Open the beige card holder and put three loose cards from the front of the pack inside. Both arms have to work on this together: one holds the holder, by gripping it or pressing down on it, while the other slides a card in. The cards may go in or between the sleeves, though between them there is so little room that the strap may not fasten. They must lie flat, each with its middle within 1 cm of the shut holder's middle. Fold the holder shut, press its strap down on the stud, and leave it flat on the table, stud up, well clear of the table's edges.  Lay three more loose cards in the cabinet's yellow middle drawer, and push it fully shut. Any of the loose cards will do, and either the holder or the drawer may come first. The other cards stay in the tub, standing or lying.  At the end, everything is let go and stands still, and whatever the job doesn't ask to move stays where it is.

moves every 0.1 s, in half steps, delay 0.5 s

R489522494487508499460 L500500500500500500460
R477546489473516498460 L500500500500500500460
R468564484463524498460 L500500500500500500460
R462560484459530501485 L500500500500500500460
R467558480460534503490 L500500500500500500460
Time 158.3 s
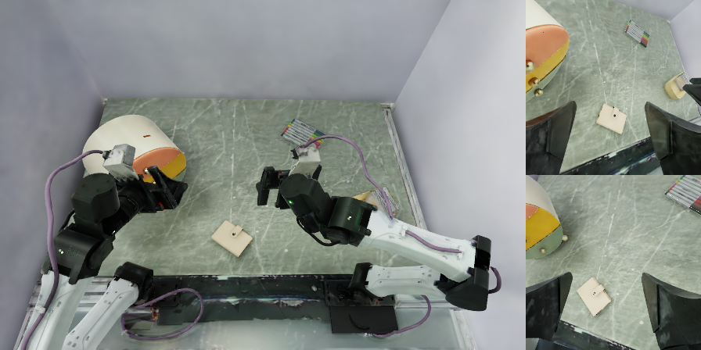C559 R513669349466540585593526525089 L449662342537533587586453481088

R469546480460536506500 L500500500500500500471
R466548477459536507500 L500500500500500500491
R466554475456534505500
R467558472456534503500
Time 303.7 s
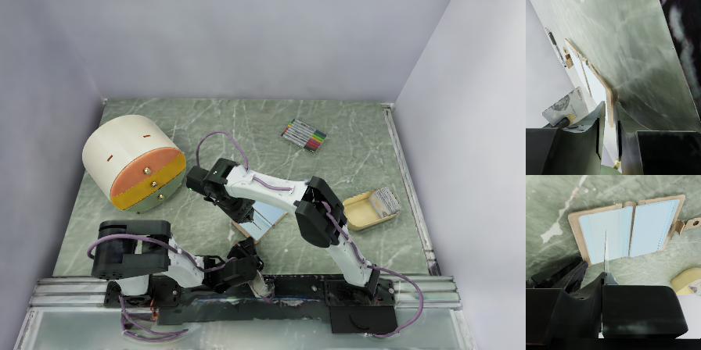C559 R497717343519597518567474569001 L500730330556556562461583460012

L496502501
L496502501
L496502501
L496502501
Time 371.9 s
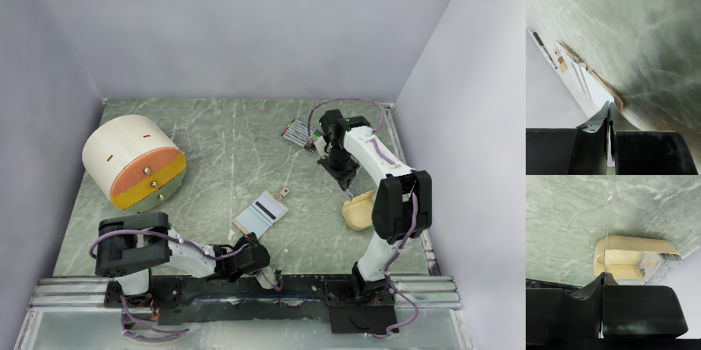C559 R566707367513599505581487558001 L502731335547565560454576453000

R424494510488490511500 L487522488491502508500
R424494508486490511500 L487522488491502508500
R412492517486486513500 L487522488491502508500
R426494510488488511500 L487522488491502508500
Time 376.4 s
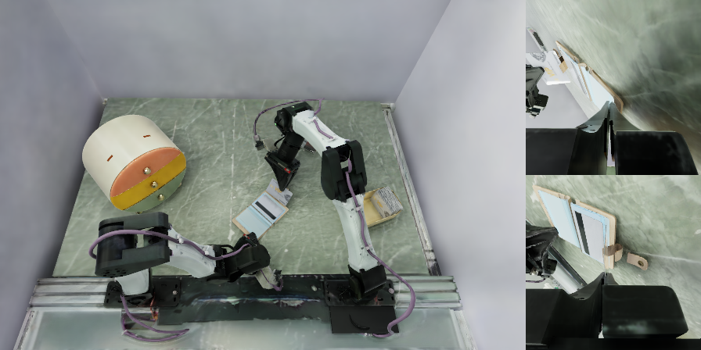C559 R521721371464583457555556562001 L502731335547565560454575453000

R496510491 L487522488491502508500
R499508494 L487522488491502508500
R500504498 L487522488491502508500
L487522488491502508500
L487522488491502508500
L487522488491502508500
L487522488491502508500
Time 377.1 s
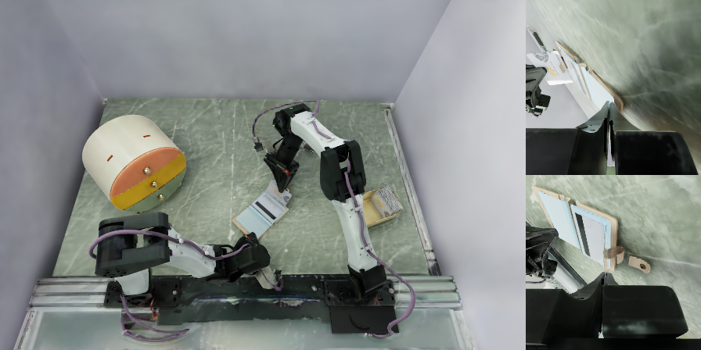C559 R520722370464582456555556561001 L502731335547565560454575453000

L487522488491502508500
L487522488491502508500
R502502500 L487522488491502508500
L487522488491502508500
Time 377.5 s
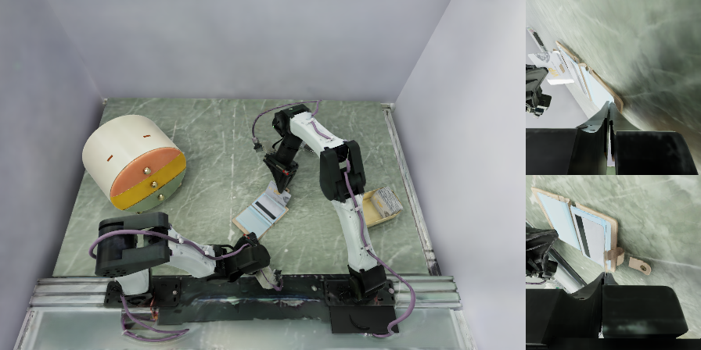C559 R520722370464583456556556561001 L502731335547565560454575453000

R499502496 L487522488491502508500
R496502493 L487522488491502508500
R494502489 L487522488491502508500
R489502488 L487522488491502508500
R485496487 L487522488491502508500
R483496485 L487522488491502508500
R481496486 L487522488491502508500
R481496486 L487522488491502508500
R483496485 L487522488491502508500
R483496485 L487522488491502508500
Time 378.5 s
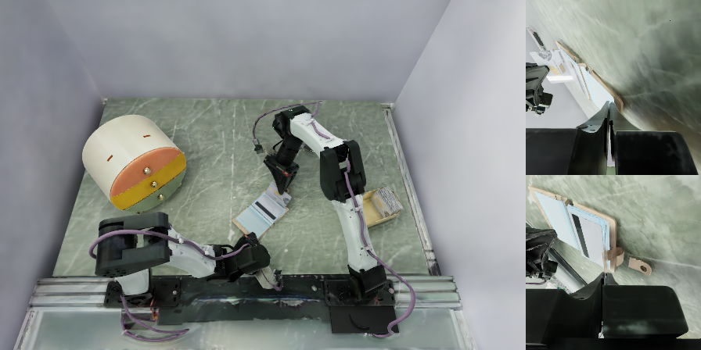C559 R520723370465582456557556560001 L502731335547565560454575453000

R483496485 L487522488491502508500
R483496487 L487522488491502508500
R483496487 L487522488491502508500
R481496486 L487522488491502508500
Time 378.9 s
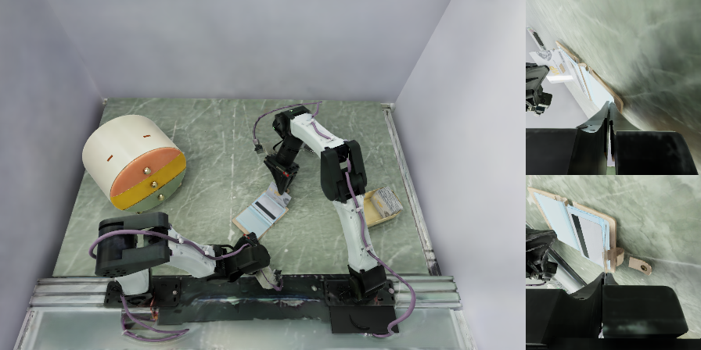C559 R520723369465583457557556560001 L502731335547565560454575453000

R481496488 L487522488491502508500
R481496488 L487522488491502508500
R483496487 L487522488491502508500
R483496487 L487522488491502508500
R481496488 L487522488491502508500
R488496492 L487522488491502508500
R494496499 L487522488491502508500
R499494506 L487522488491502508500
R504494511 L487522488491502508500
R502480510 L487522488491502508500
R501466506499498504500 L487522488491502508500
R487468488496498509500 L487522488491502508500
R478470472491500516500 L487522488491502508500
R475476471491500516500 L487522488491502508500
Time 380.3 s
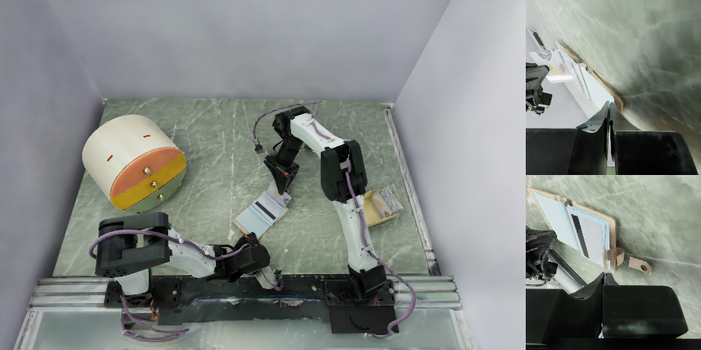C559 R520723369465583457557556560001 L502731335547565560454575453000

R472478467492500518500 L487522488491502508500
R469476470494500520500 L487522488491502508500
R467476472498500519500 L487522488491502508500
R469476480500500518500 L487522488491502508500
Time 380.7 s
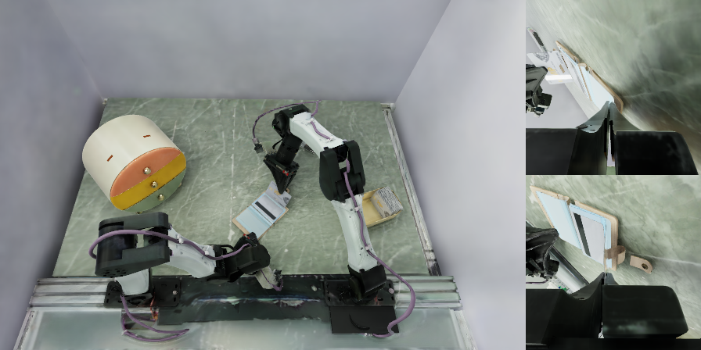C559 R520722369465582455557557559001 L502731335547565560454575453000

R473474489503500516500 L487522488491502508500
R474476495505500515500 L487522488491502508500
R476478495505500515500 L487522488491502508500
R476482493505500515500 L487522488491502508500
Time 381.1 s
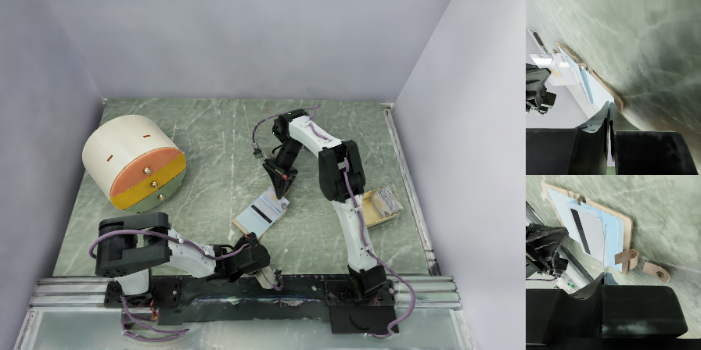C559 R518723364461576449555564553000 L502731335547565560454575453000

R476482493505498515500 L487522488491502508500
R479482498507498513500 L487522488491502508500
R484480503508498510500 L487522488491502508500
R487480505508498510500 L487522488491502508500
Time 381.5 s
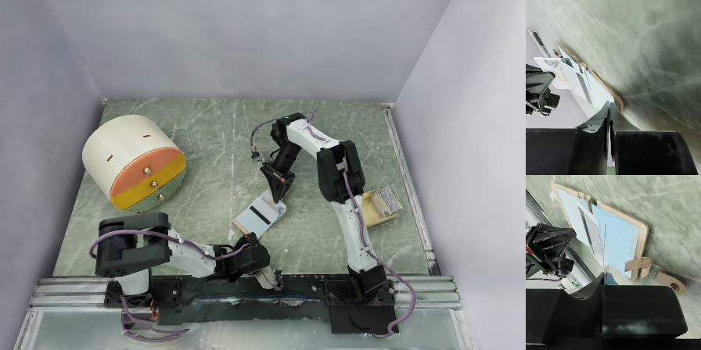C559 R516723361458573446553568551000 L502731335547565560454575453000

R489480506508498510500 L487522488491502508500
R489480506508498510500 L487522488491502508500
R489480506508498509500 L487522488491502508500
R489480504508500509500 L487522488491502508500
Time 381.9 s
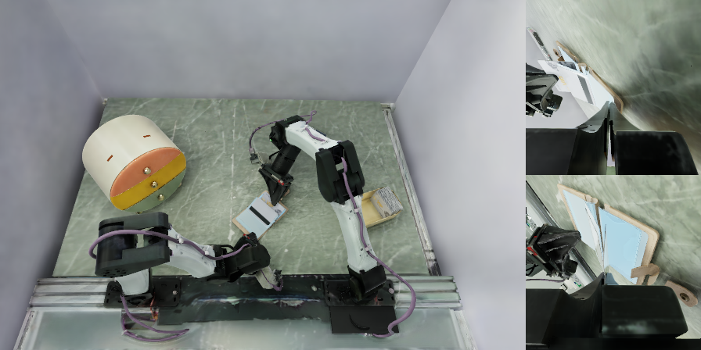C559 R514724360456571445552570549000 L502731335547565560454575453000

R491480504508500507500 L487522488491502508500
R495482503506500507500 L487522488491502508500
R498486500 L487522488491502508500
R500496498 L487522488491502508500
L487522488491502508500
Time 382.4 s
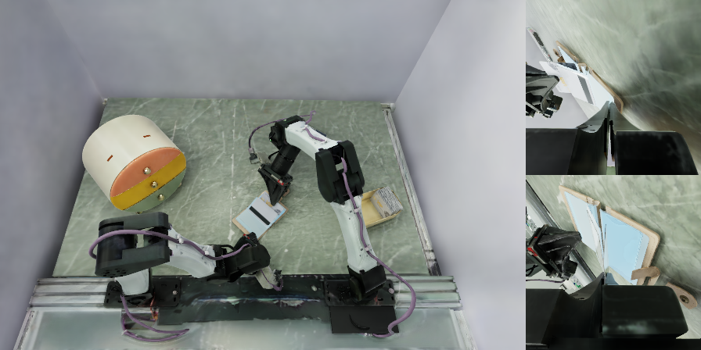C559 R513724360455571445551570550001 L502731335547565560454575453000

R502504498 L487522488491502508500
R503504497 L487522488491502508500
R503504497 L487522488491502508500
R503504497 L487522488491502508500
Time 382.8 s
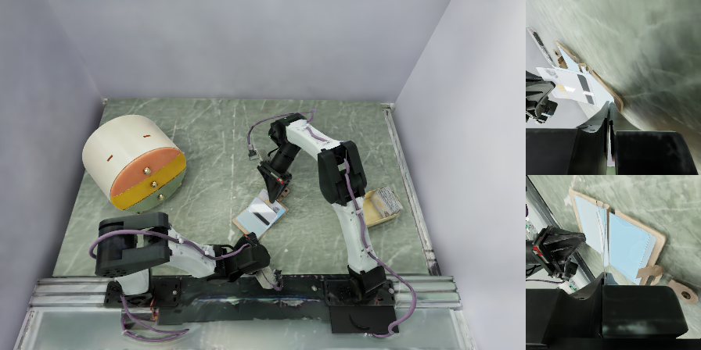C559 R512721361453571448548570553001 L502731335547565560454575453000

R502502500 L487522488491502508500
R502502500 L487522488491502508500
L487522488491502508500
R497486497503500493500 L487522488491502508500
R494470493508500490500 L487522488491502508500
R487462486518500480500 L490508492491502508500
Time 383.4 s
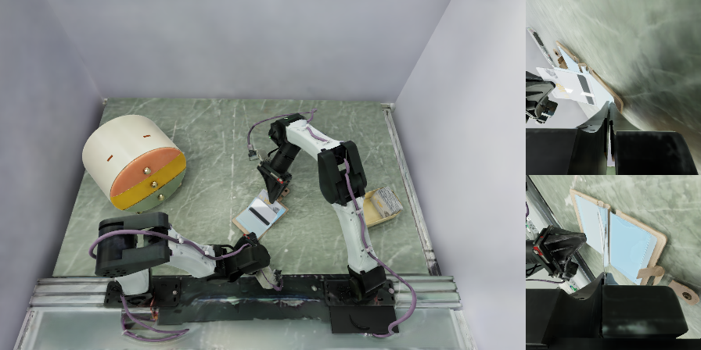C559 R512721360453571448548570553001 L502731335547565560454575453000

R481456479531500471500 L492494493491502508500
R478456476539500465500 L492482490493502506500
R477466480545502460500 L491472486494502501500
R479484488548504459500 L486470474496502493500
R482498494548508457500 L487466466501500484500
R485504495550510456500 L493466475502498483500
R482500500552510458500 L502464489504496483500
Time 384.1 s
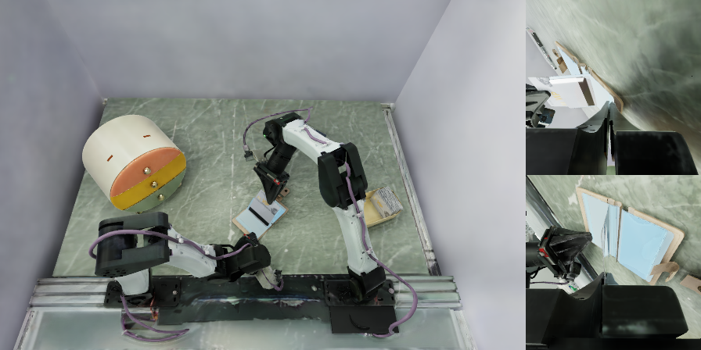C559 R510718358457575450551566555001 L502731335546566560453575453000

R480502500555510460500 L509464504506494482500
R480502500555510460500 L511464512506494482500
R478506503555510462500 L513462512508494482500
R478508505556512463500 L513462512508494482500
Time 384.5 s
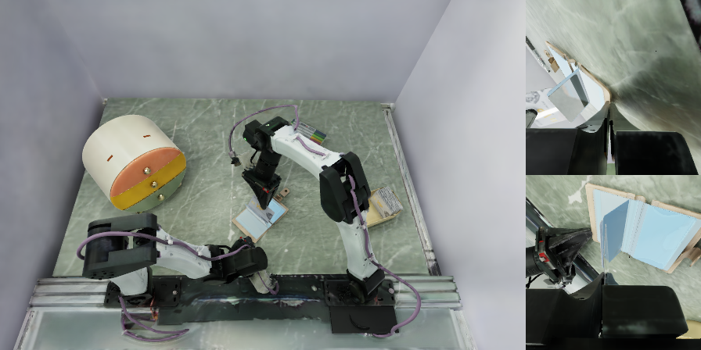C559 R505712350474590465558543569001 L498731330545571555449570451000

R475512507554512468500 L513464512509494484500
R474516512553512470500 L510472510507496486500
R494512538546510476500 L506484507505496493500
R511510559539510481500 L503494503
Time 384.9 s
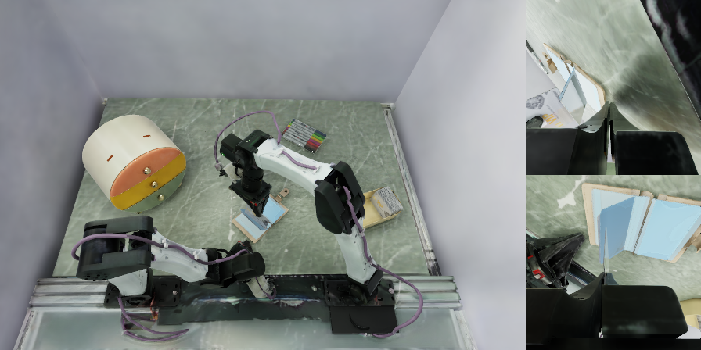C559 R502713345493598482563518576001 L498731328545571553449570450000

R518506566532510487500
R523506569528508490500
R522510563525508493500
R519514557521506493500
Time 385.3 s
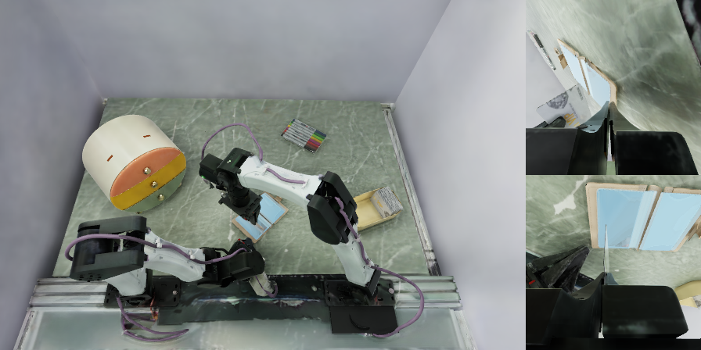C559 R499714340508600500563495578001 L499727329549567556454574451000

R516514548519504494500
R512512546519502494500
R511512543517500494500
R513512542517500494500
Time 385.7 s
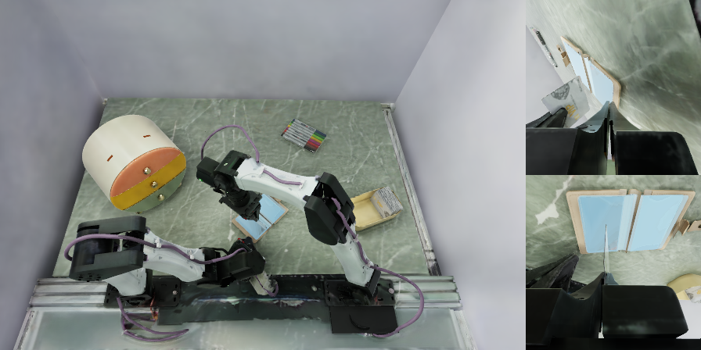C559 R501715344514599508564485576001 L499726330549566557455575451000

R516514544517500494500
R516514546517502494500
R511510543518502496500
R506506540518502496500
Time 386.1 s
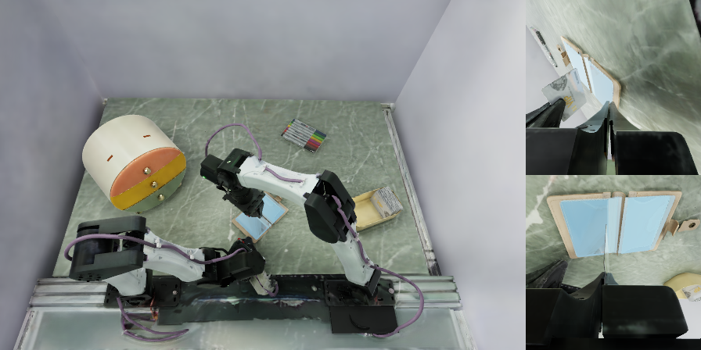C559 R503716347516598510565482574001 L499726330549566557456575451000

R505506534518500496500
R503504532516500497500
R504504530516500497500
R502502530516502497500
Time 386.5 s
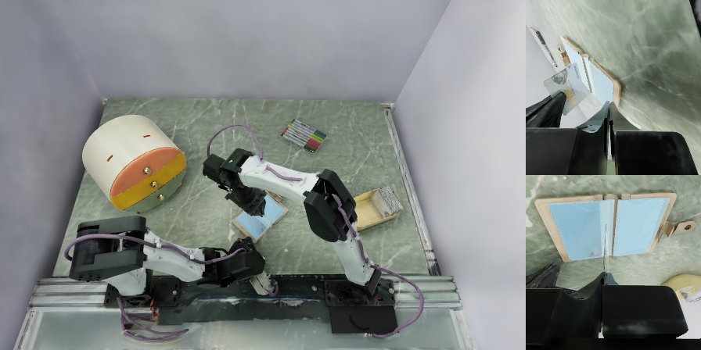C559 R505718348517598511564481574001 L499726330549566557456575451000

R504502526514502497500
R504500520509502496500
R503500514505500497500
R501502506
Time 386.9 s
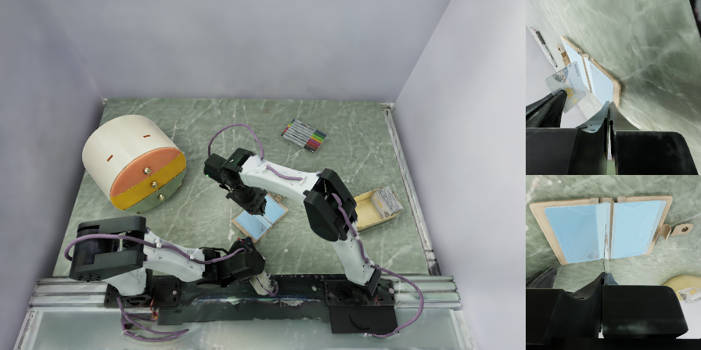C559 R505718349517598512564480574001 L499726330549566557456575451000

hold
hold
hold
R498502498
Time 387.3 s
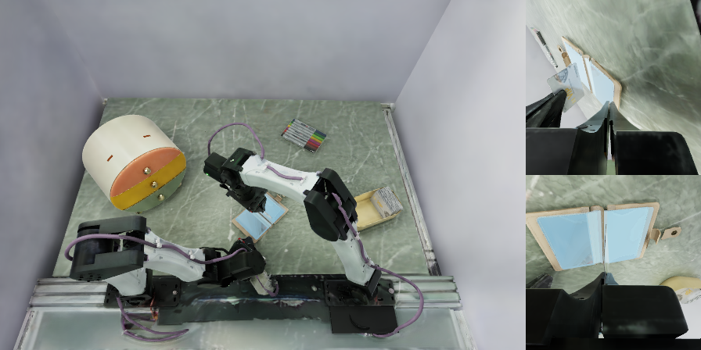C559 R505718352518597517564475573001 L499726330549566557456575451000

hold
hold
hold
R498498498
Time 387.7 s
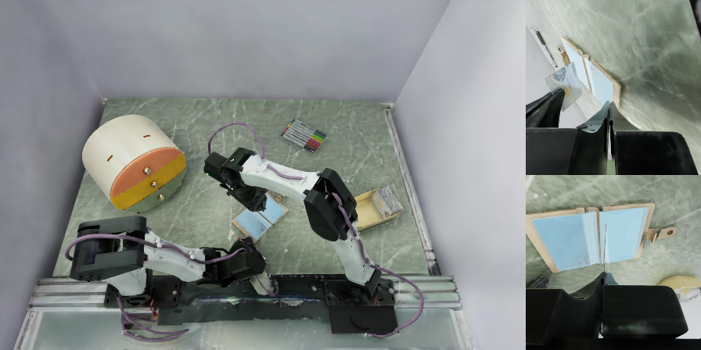C559 R506718353519596518564474572001 L499726330549566557455575451000

R496498499
R496502501500504500500 L509502512
R497506503498506498500 L519504522
R498506502498506498500 L519504521
R501508504495508497500 L518504525
R506508501495510495500 L519504522
R506504501495510497500 L517502521503502495500
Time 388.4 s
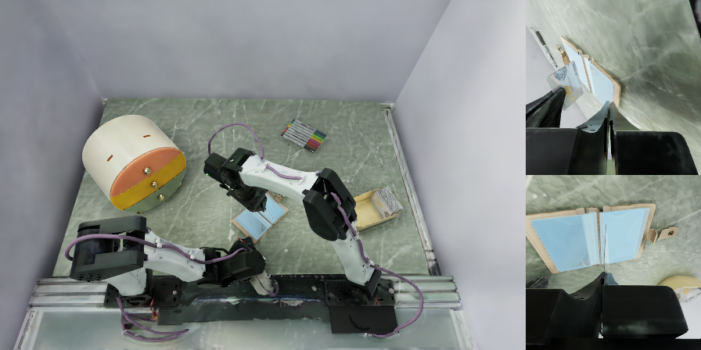C559 R506719353519596518564474572001 L499726330549566557455575451000

R507504496495510497500 L514504517503502495500
R507498492496508499500 L511504512505502495500
R505496493498506498500 L510506510503502495500
R505498493 L506512509
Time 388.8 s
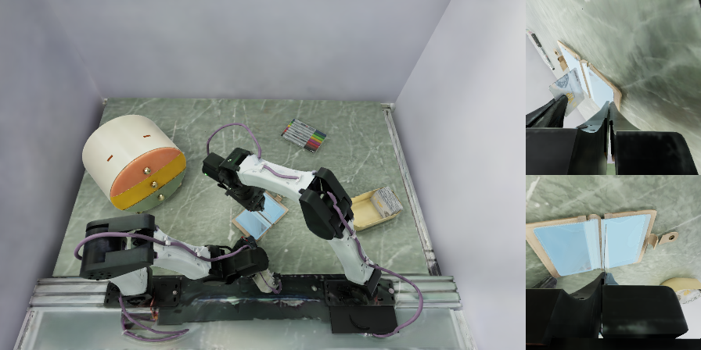C559 R505720354520596518564474572001 L501729331547568556454573450000

R505498493 L500518508
R503498495 L495522507
R503498495 L491522506
L486520503
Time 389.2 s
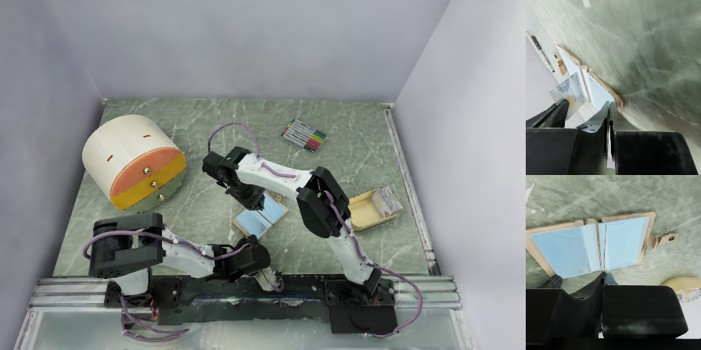C559 R505721355521596517565473571001 L503730333548567557455574450000

L484520501497502507500
L482522502497502507500
L482522500497502507500
L482522500497502507500
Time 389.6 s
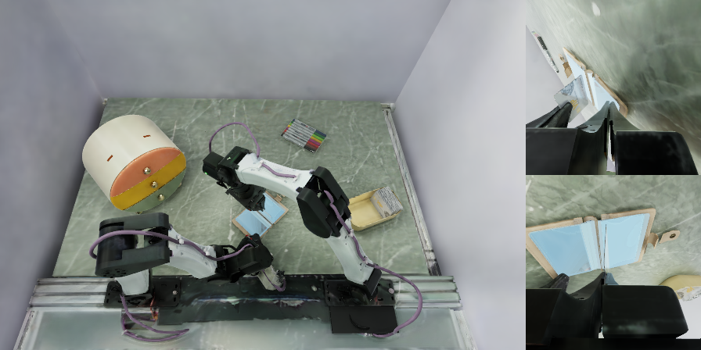C559 R505721354522596516566473570001 L505730334550564558457577452000

L482522500497502507500
L481520498498502509500
L483520498498500509500
L483520496496500509500
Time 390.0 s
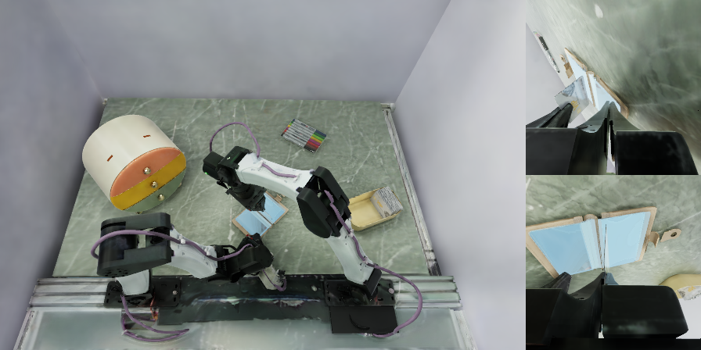C559 R505721354522596515567474570001 L505730334551564558458577452000

L483520496496500509500
L483520496496500509500
L483520496496500509500
L483518496496500509500
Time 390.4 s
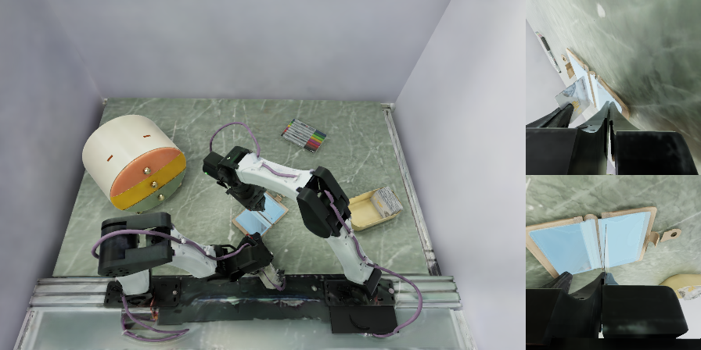C559 R505721354522596515567474570001 L506730335552563558459578453000

L483518496496500509500
L485518497496500509500
L485518497496500509500
L485516497496498509500
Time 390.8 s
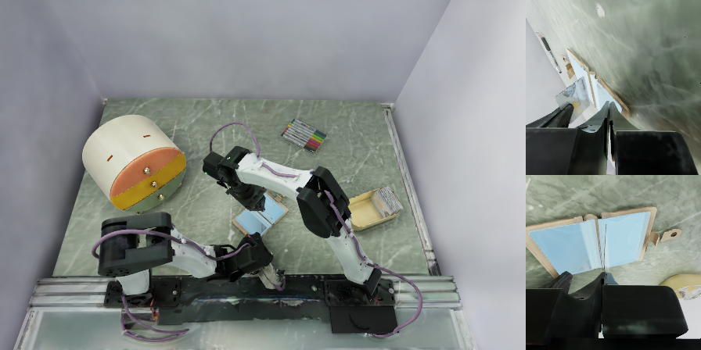C559 R505721354522596515567474570001 L506730335552562558459578453000

L485516495496498509500
L485516495496498509500
L485518495496498509500
L485516497496498509500
L485518497496498509500
L485516495496498509500
R502502500 L485516495496500509500
R506502499 L485516495495498507500
R507504496 L485516495496498509500
R509504496 L485518495496498509500
R504498499 L485516495496498509500
R500496502 L485516497496498509500
R498496502 L485518495496500509500
R498494502 L485516495496498509500
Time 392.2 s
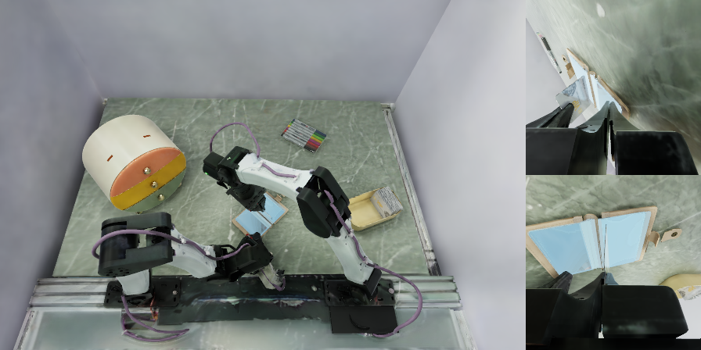C559 R506721354523596515567474570001 L506730335552562558459578454000

R500494502 L485516495496498509500
R500494502 L485518495496498509500
R498496502 L485516495496498509500
R498496502 L485516495496500509500
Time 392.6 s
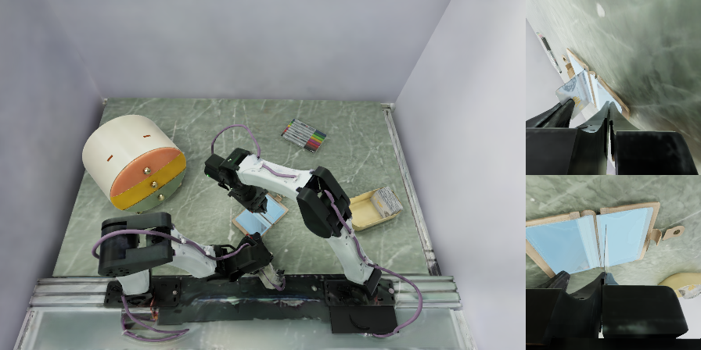C559 R507722353524596514566473570001 L506730335552562558459578454000

R498496500 L485518495496498509500
R498496500 L485516495495498507500
L485518495496498509500
L485516495496498509500
L485516495496498509500
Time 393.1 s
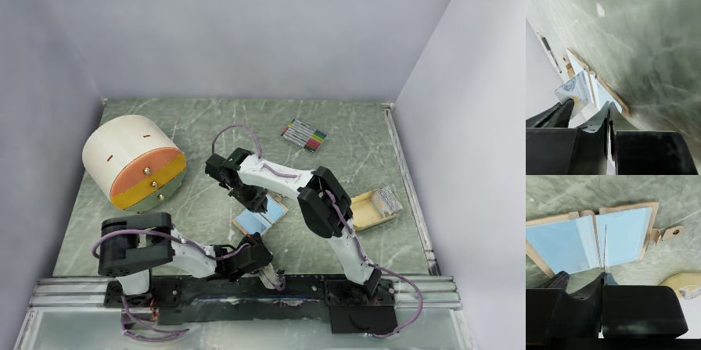C559 R507722353523596514567473570001 L506730335552562558459578454000

L485516495496498509500
R498498498500496500500 L485518495496498509500
L485518495496498509500
R498500498 L485516495496498509500
R497502497 L485518495496498509500
R500506498 L485516495496500509500
R502506498498496498500 L485518495496498509500
R503506497 L485518495496500509500
R502504498 L485516495495498507500
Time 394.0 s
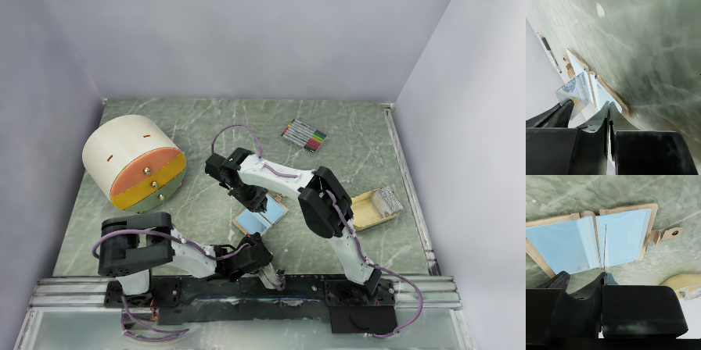C559 R507722354522596515567474570001 L506730335552562558459578454000

R502506498 L485516495496498509500
R502504498 L485518495496498509500
R502504498 L485516495496500509500
R502504498 L485518495496500509500
R502504498 L485518495496500509500
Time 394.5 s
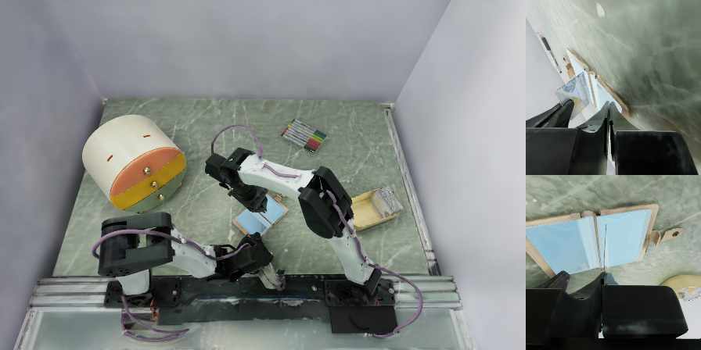C559 R507722353522596515566474571001 L506730335552562558459578454000

R502504498 L485516495495498507500
R502504500 L485518495496498509500
R502504500 L485516495496498509500
R502504500 L485518495496498509500
R500504500 L485518495496500509500
R500504500 L485518495495498507500
R502504502 L485518495496498509500
R505504503 L485518495496500509500
R506504507500502498500 L485516495496498509500
R506504507 L485518495496498509500
R508504507497500497500 L485518495496498509500
R508504510 L485518495496498509500
R508504510 L485516495496498509500
R508504510 L485518495496500509500
R508504509 L485518495495500507500
R508502510 L485518495496498509500
R508504509 L485518495496498509500
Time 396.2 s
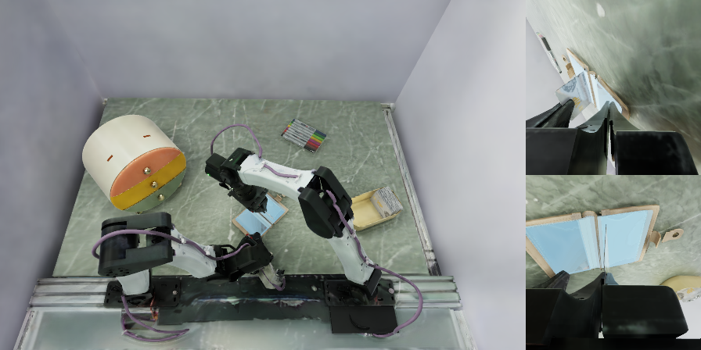C559 R507722353522597515565475571001 L506730335552562558459578454000

R506502509 L485516495496498509500
R506502507 L485516495496500509500
R506502507501500494500 L485518495496500509500
R506502507 L485516495496498509500
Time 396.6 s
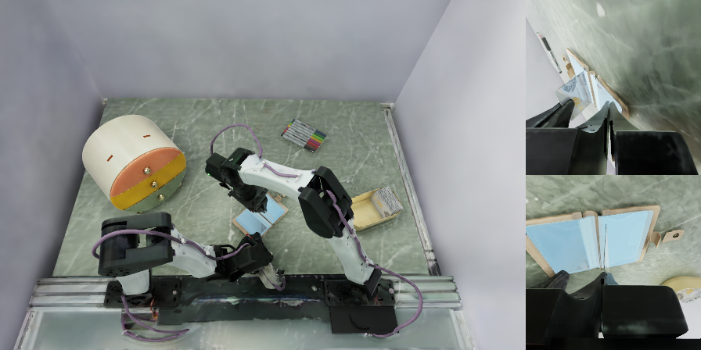C559 R507722353521597514565475572001 L506730335552562558459578454000

R506502507 L485518495496498509500
R506502507 L485516495496498509500
R505500505 L485516495496498509500
R505502505 L485518495496498509500
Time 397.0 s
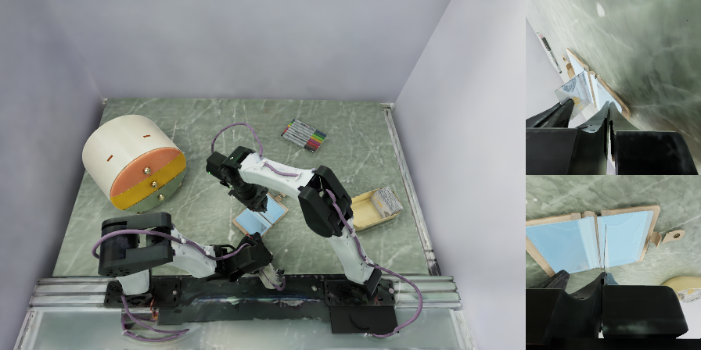C559 R507722354521597512566476572001 L506730335552562558459578454000

R505502505 L485518495496498509500
R505500505 L485516495496498509500
R505500505 L485516495496498509500
R505500505 L485516495496498509500
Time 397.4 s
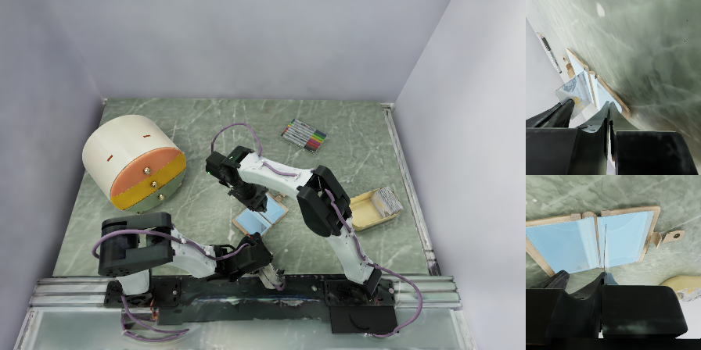C559 R507722354522597512565476572000 L506730335552562558459578454000

R505500505 L485516495496498509500
R505500505 L485518495496498509500
R505500505 L485516495496500509500
R505500505 L485516495496498509500
R505500505503500497534 L485516495496498509500
R505500505503500497534 L485516495496498509500
R500500498500502502527 L485516495496500509500
R483496479494502510500 L485516495496498509500
R475496471492500512500 L485516495496498509500
R475496471492500512500 L485516495496498509500
R476496473492500512500 L485518495496500509500
R474494475498500517500 L485516495496500509500
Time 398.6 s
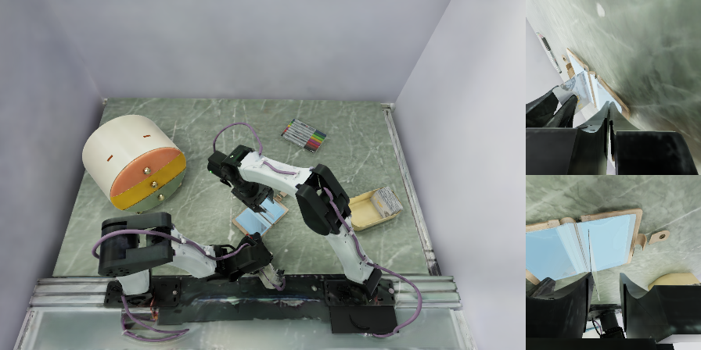C559 R511723358528595516564469570032 L506730335552562558459578454000

R475492479507498521500 L485516495496500509500
R474494485508500519500 L485516495496500509500
R469496490510500516500 L485516495496498509500
R467504497507502515500 L485516495496498509500
